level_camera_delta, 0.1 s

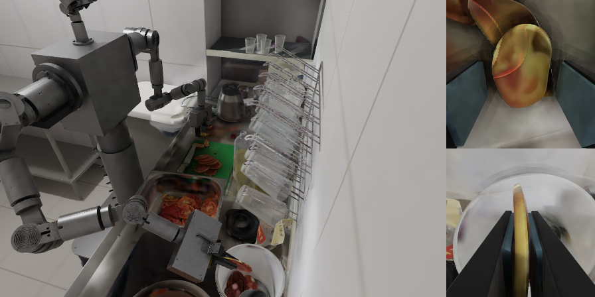R 21 673 360, 83 53 -16, -29 18 -94, 7. L -124 871 1233, -6 99 -9, -49 -11 -87, 52. Camera 888, 0 63 78, 100 0 0

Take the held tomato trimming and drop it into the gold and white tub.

R500500500500500500493 L500502500500500500499
